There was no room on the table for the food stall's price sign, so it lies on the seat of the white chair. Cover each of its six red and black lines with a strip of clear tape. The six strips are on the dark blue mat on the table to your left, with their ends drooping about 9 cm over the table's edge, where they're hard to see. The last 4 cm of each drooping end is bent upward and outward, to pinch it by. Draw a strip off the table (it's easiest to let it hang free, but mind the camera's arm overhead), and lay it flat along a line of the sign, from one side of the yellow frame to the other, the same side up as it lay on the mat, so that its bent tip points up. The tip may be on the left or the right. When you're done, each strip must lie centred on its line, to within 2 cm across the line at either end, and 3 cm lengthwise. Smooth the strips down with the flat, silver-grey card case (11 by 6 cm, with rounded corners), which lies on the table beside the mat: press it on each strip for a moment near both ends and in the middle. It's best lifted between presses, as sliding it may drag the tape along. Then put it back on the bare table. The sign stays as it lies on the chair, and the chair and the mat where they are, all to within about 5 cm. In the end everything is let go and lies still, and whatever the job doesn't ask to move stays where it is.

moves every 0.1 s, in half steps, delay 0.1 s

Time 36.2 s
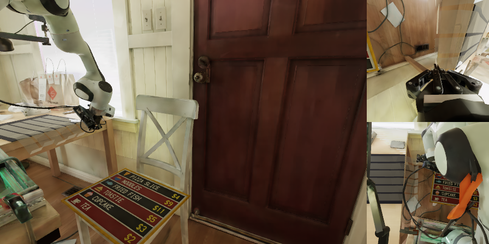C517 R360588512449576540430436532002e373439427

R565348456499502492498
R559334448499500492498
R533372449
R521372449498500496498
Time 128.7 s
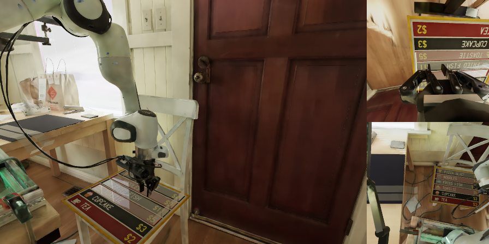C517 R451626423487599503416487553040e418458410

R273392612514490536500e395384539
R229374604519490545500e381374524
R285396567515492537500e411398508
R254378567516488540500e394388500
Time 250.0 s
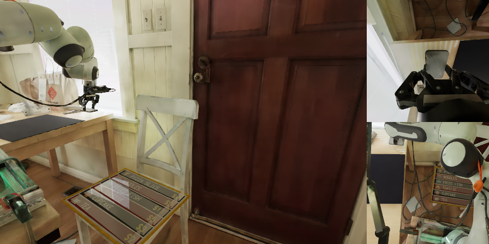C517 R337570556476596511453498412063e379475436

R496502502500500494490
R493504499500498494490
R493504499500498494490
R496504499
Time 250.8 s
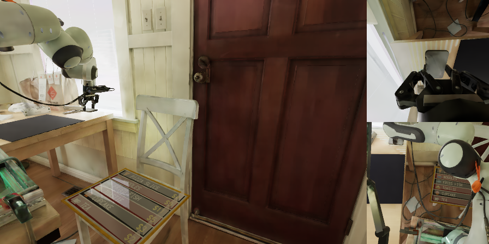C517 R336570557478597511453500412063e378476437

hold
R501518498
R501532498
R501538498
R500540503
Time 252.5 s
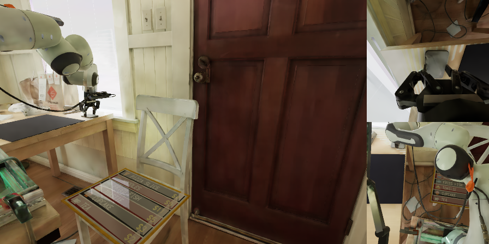C517 R337581555479597509452498412063e376482437

R498506511506498500490
R496506510506498500490e492498501
R498504509
R496504505
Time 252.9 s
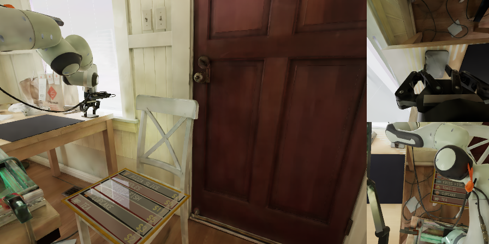C517 R336581556479597511453500412063e375482437

hold
hold
R498502499500500503526
R500500497500500503526
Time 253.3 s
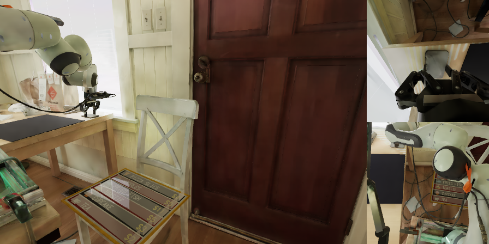C517 R336581557479597511453500412063e375482437

R500498497500500503526
R498494496499498502519
R502462491499498502510
R508430488
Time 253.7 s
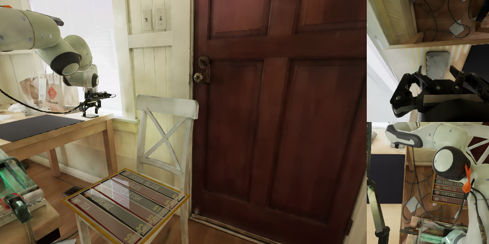C517 R337581557479597512453501412088e375481437

R516396482
R521374473
R516400466495500503500
R511436460492500501500
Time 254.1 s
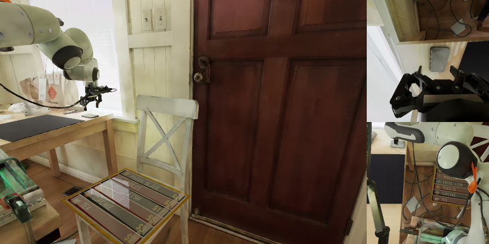C517 R340568560479596516453504412088e378476437

R503470457489500501500
R494488458489500501500
R492490464490500502500
R493488468492502501500
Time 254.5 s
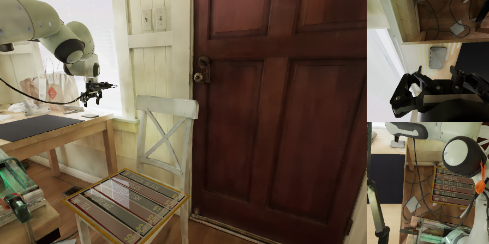C517 R340566558479597514454503411088e381471436

R497484473492502501500
R499486480
R499490489
R498498496
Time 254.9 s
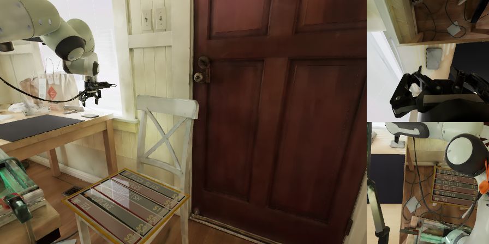C517 R340564554479597511453500412088e382469435

hold
R497504503
R499504504
R500502506
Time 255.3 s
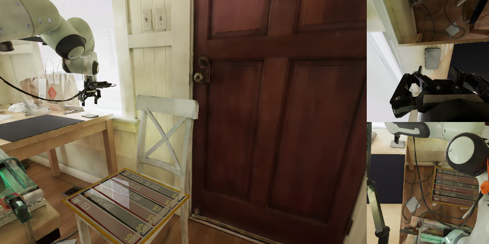C517 R340563554479597510453499412088e383468435

R500502506
R500502506
R500502506
R500502506
R500502506
R500502506
R500502506
R500502506
R499504504
R499504504
R497504503
R497502503
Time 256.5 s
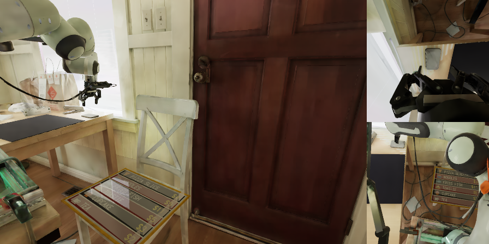C517 R340564554479597510453499412088e382468435

R497500503
hold
hold
hold
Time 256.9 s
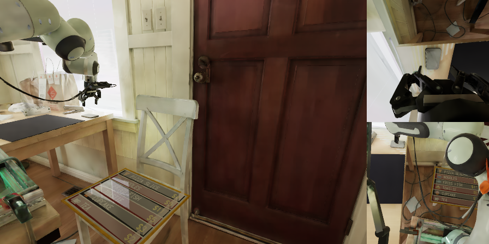C517 R340564554479597511453499412088e382469435

hold
hold
hold
hold
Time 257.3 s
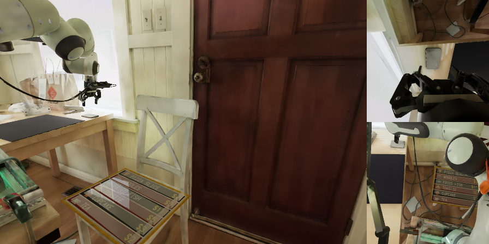C517 R340564554479597511453499412088e382469435

hold
hold
hold
hold
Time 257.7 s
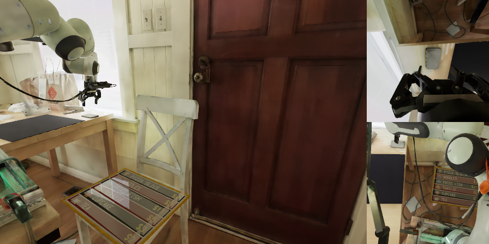C517 R340564554479597511453499412088e382469435

hold
hold
hold
hold
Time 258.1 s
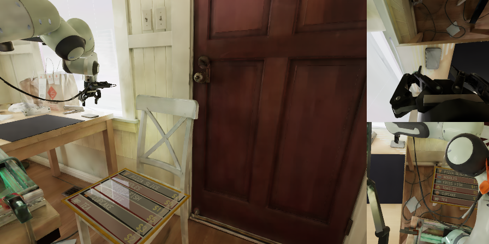C517 R340564554479597511453499412088e382469435

done
